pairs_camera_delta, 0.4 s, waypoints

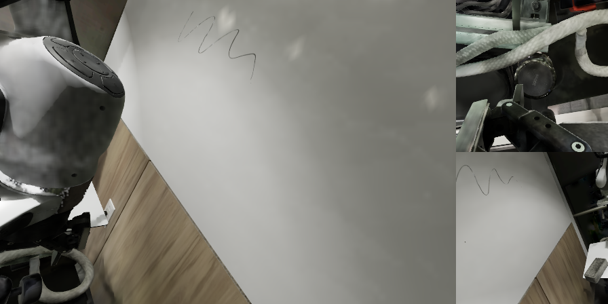R -332 178 283, -57 76 29, 65 20 73, 89. Camera 509, 54 -81 -25

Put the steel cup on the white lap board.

position x=+3 y=+2 z=+0 rotation rx=-0.1 ry=-0.5 rz=-0.3 grip=-1
